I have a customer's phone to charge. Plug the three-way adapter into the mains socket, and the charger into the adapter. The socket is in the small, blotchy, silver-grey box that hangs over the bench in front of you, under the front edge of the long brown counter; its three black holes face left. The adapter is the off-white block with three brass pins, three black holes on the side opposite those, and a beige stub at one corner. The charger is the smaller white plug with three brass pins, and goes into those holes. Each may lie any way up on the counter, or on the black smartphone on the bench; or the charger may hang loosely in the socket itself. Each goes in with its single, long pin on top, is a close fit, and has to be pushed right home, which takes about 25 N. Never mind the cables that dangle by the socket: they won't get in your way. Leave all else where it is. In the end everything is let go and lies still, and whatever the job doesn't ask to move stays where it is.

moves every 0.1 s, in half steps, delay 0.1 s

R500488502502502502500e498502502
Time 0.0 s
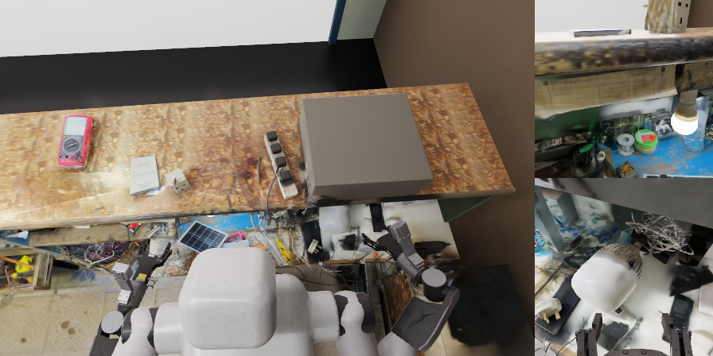C565 R588761322465558573590499544071e565737210 L405760313520527594598498480071e405701182

R501458508509508513500e492506503
R503416512518516524500e483514509
R505382508523520532500e477520514
R502356500527520538500e472524518
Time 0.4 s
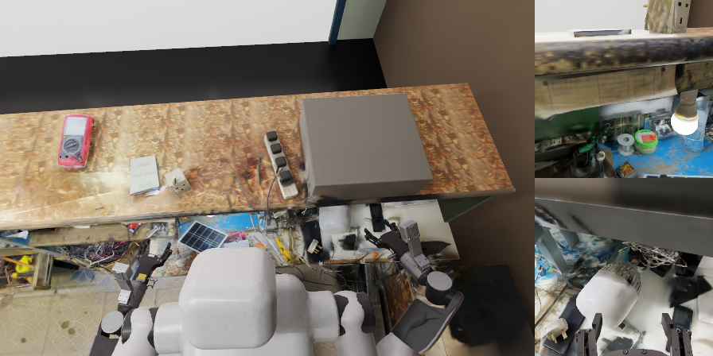C565 R588745324463544582593510536071e562739211 L405760313520527594598498480071e405701182

R497344488531516541500e468526521
R488342473533512541500e466526523
R479350458531506541500e464526523
R474368452527502534500e466522523
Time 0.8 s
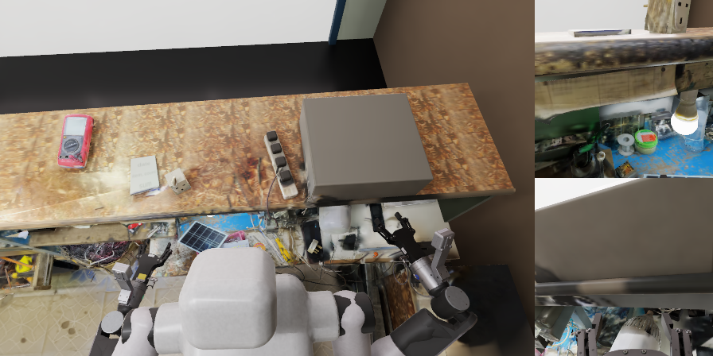C565 R584713319461513591588532534071e557743215 L405760313520527594598498480071e405701182

R472394453524500528500e470518520
R475422460518498522500e477514516
R486456475509498511500e487508511
R495482490e496504506
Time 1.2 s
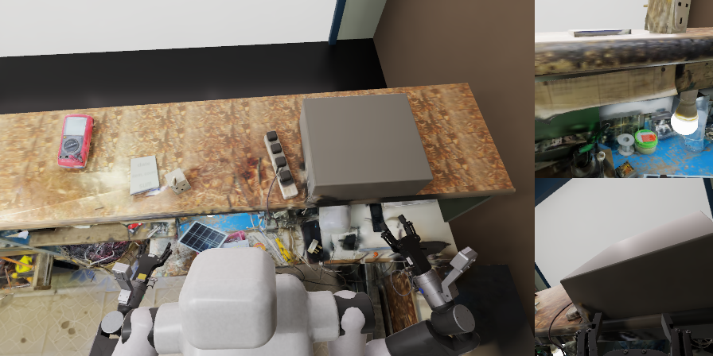C565 R580697311459496591582542539071e552746218 L405760313520527594598498480071e405701182

R498494498
hold
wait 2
R496496502e500502504
R491492507506496503500e501506512
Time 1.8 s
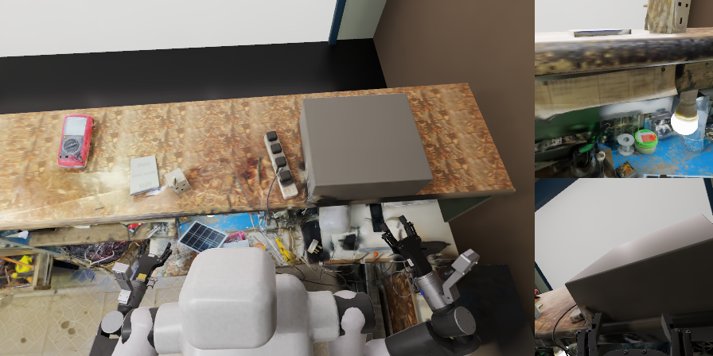C565 R579696311459495591582542540071e552747219 L405760313520527594598498480071e405701182

R483484517512490503500e508512527
R476476526516484505500e515518539
R465468533518480506500e520520552
R455458538522474504500e522522566
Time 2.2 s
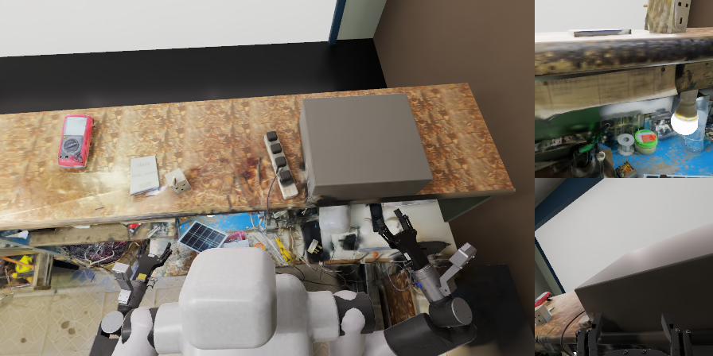C565 R574692315450485585576540551071e554750226 L405760313520527594598498480071e405701182

R446448542526470504500e527522579
R436438541530466503500e527518589
R427430538532464501500e530514599
R419422533532462497500e531506607
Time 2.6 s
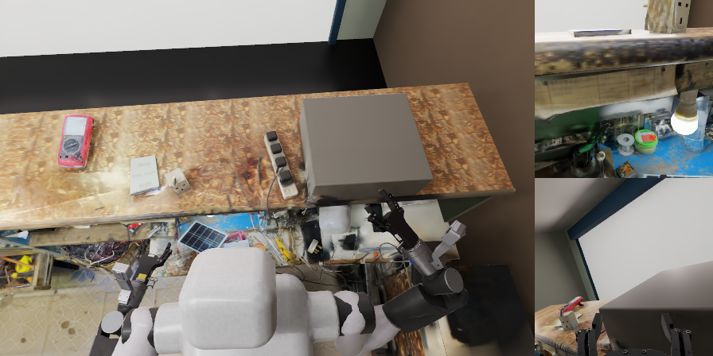C565 R561680324432469567560529574071e560753243 L405760313520527594598498480071e405701182

R411416527533460495500e534496615
R404412518533458491500e536484619
R397412507533458485500e538472622
R394416495532460481500e540460620
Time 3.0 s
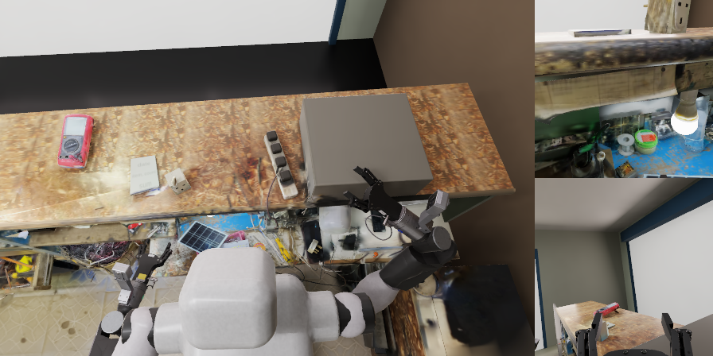C565 R542664328415463537537507593071e567750265 L405760313520527594598498480071e405701182

R391422485530462476500e538446616
R391430479530464472500e539434612
R394440475529468468500e539422604
R398452471527474466500e538414594
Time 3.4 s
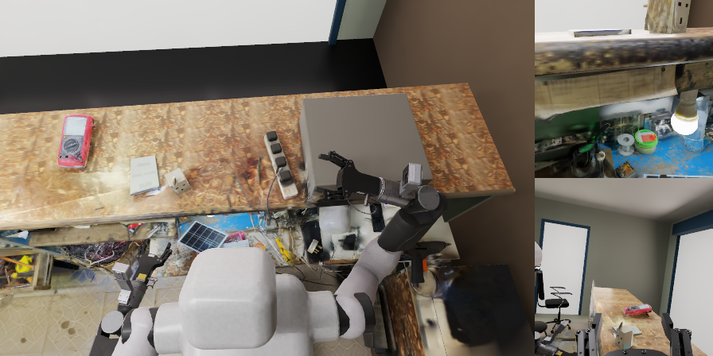C565 R517649323402479504508481598071e576736289 L405760313520527594598498480071e405701182

R404466470525478464500e537406579
R412478474521484462500e538400568
R423488481519490462500e538398553
R435496490519494463500e537398539
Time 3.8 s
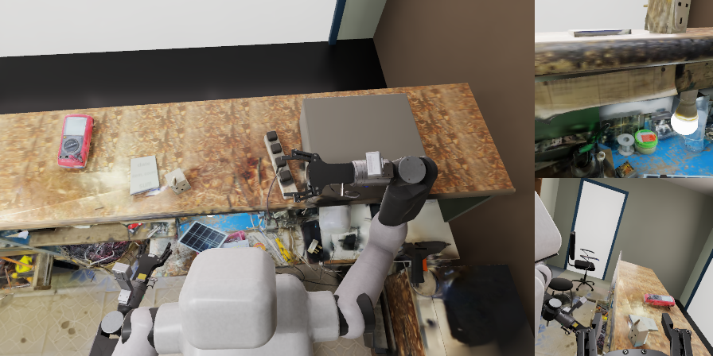C565 R502646319400502492491469595071e582720301 L405760313520527594598498480071e405701182

R448502498517500465500e536400527
R459506507515504467500e535406515
R471508514515508469500e532410505
R482510519512510473500e530418497
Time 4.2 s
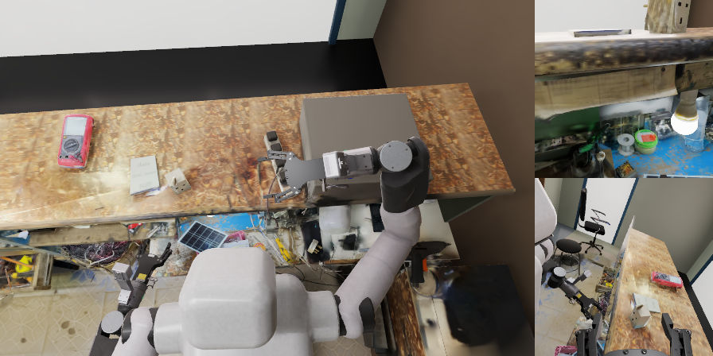C565 R493648320404527494484463591071e589701305 L405760313520527594598498480071e405701182

R492508523510512477500e527426490
R500506526508512479500e525434486
R504502526508512483500e521442484
R508500525507512487500e519454484
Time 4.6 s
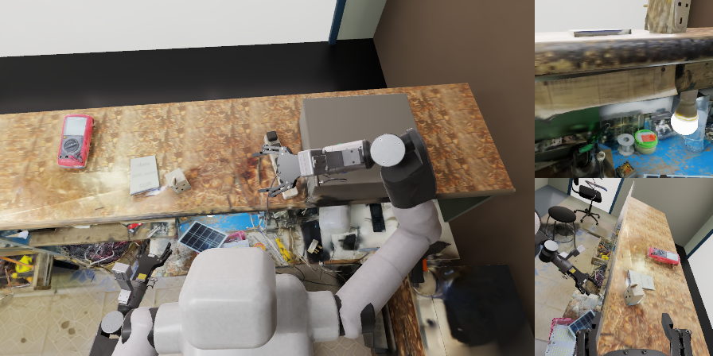C565 R492650324409541504486460590071e594688303 L405760313520527594598498480071e405701182

R510500523505512488500e515464483
R510500519505510490500e513472485
R509498515503508494500e509480489
R507498509e507490493
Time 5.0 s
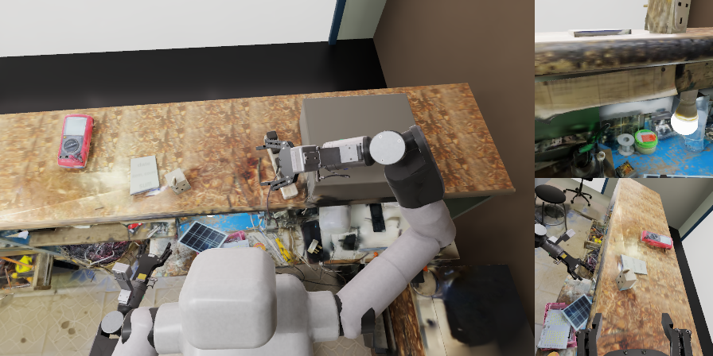C565 R494650328412547511489458590071e597682300 L405760313520527594598498480071e405701182

R504500504e502496496
hold
hold
hold
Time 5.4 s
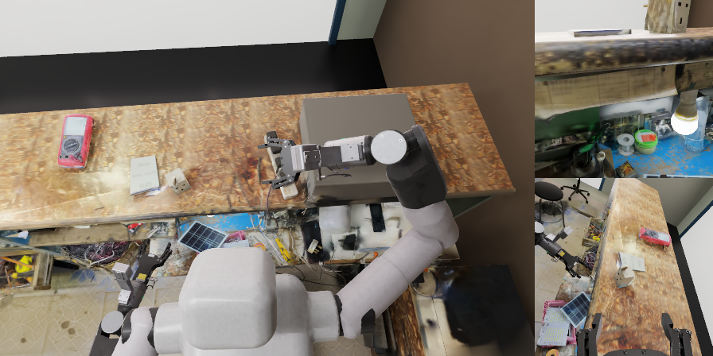C565 R494650329412547511489458590071e596681301 L405760313520527594598498480071e405701182

hold
R494500503500498500500e496498504
R479504512494492501500e484496519
R454512524486484501500e467494537
R429526536478478500500e449490552
R408540540474476498500e433486560
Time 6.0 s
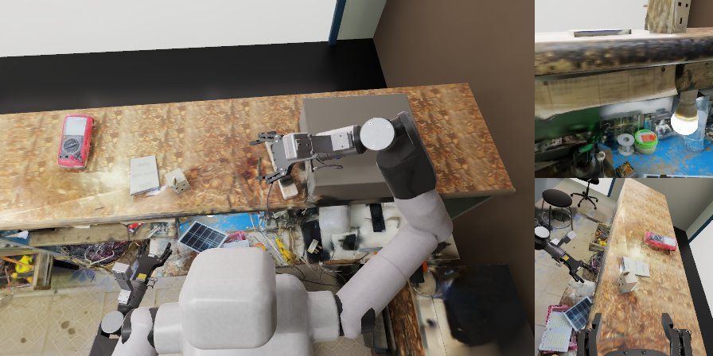C565 R486652333412547499481466592071e590680306 L405760313520527594598498480071e405701182

R392558547472476496500e418484565
R378576546473476492500e404480564
R372598545475478486500e393476559
R372612537480482480500e387474549
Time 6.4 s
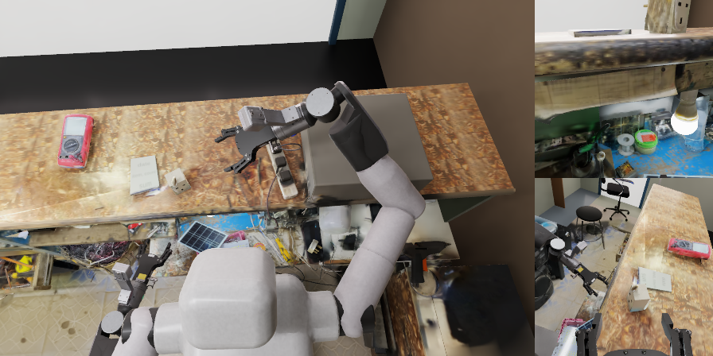C565 R463667343416549476465484592071e573676317 L405760313520527594598498480071e405701182

R383620532486486479500e388474539
R399618526492488477500e393476527
R420608523498492478500e402480518
R438590517502494480500e419484509
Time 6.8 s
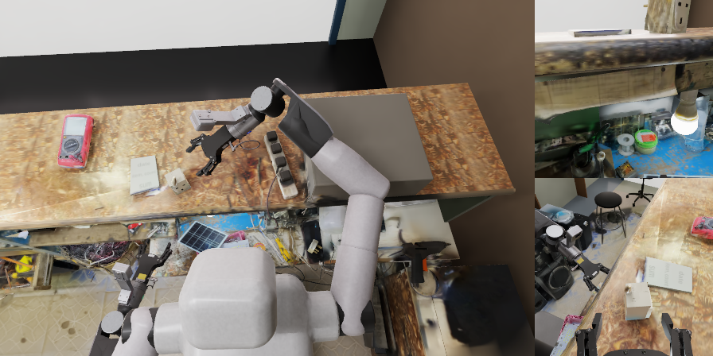C565 R441693350427560466455497589071e552672324 L405760313520527594598498480071e405701182

R457568512503496486500e437488505
R475538508503496492500e462492501
R490516505e482496500
R496502500
